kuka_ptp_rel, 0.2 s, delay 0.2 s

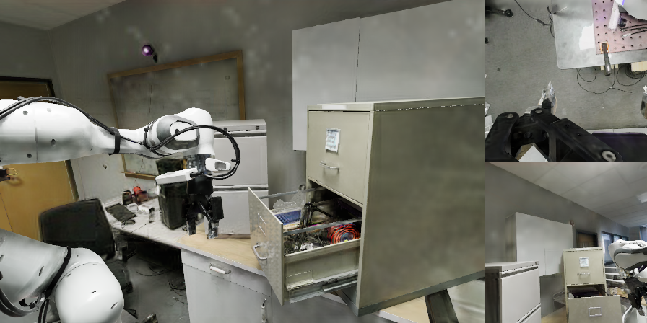R joints -11 -43 -3 -141 -17 85 -5, 236 -144 445, -28 -20 -94, 10 97 -23, 88. Camera -173 -562 784, 81 54 -23, 55 -84 -5

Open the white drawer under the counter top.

PTP_REL {A1 2.66, A2 -0.09, A3 1.17, A4 -2.31, A5 0.63, A6 3.58, A7 -0.80}
